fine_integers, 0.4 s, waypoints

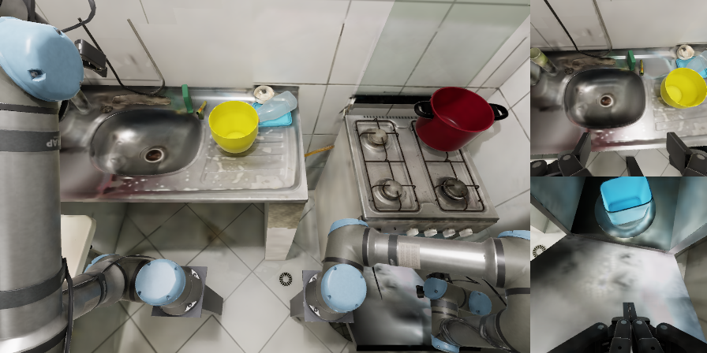R 72 -736 362, 29 9 -95, 24 -97 -2, 1. L 353 363 1253, 44 -1 -90, -1 -100 1, 88. Camera -100 -21 1642, 49 0 -87, 3 -100 2
7248,-73551,36236,-30252,-3599,-4604,51,35350,36343,125314,30521,-130,7130,8759

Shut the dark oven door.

-2588,-80562,40823,-31088,-1883,1148,0,35357,36341,125300,30520,-126,7132,8760
